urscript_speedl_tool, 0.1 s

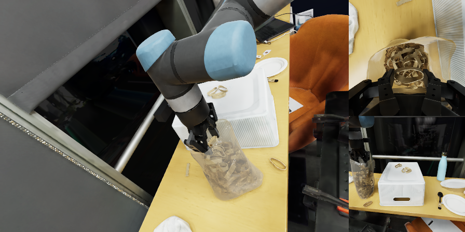R -82 363 313, 0 100 -1, 51 1 86, 48. Camera 583, -31 57 76, 88 48 0

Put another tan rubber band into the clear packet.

speedl(in_tool([0.000, 0.000, 0.000, 0.00, 0.00, 0.00]), a=5)
rq_move(147)
